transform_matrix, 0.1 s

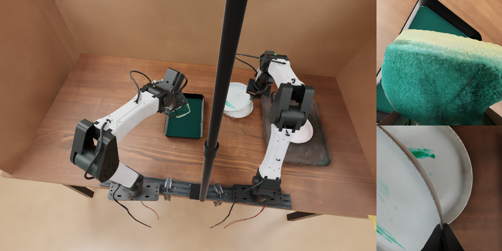R 437 -268 111, 9 9 -99, -29 -95 -11, 2. L 332 89 192, 53 -18 -83, 37 -83 41, 49. Camera -185 49 870, 52 -1 -86, 2 -100 2
right matrix: 0.952 -0.295 0.086 0.437 -0.302 -0.949 0.091 -0.268 0.055 -0.112 -0.992 0.111; gripper: 0.002
left matrix: 0.764 0.366 0.531 0.332 0.523 -0.833 -0.179 0.089 0.377 0.414 -0.829 0.192; gripper: 0.049

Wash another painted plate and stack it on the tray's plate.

right matrix: 0.946 -0.250 0.207 0.420 -0.283 -0.948 0.147 -0.222 0.160 -0.198 -0.967 0.134; gripper: 0.000
left matrix: 0.814 0.227 0.534 0.331 0.373 -0.910 -0.181 0.081 0.445 0.347 -0.826 0.188; gripper: 0.044
